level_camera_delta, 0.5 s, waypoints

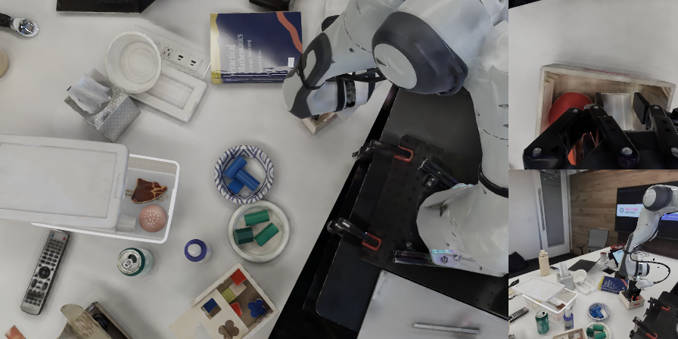R 174 1227 406, 3 98 -18, -68 -11 -72, 42. Camera 1264, 0 98 20, 100 0 0

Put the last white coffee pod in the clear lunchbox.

R500500500500499500459
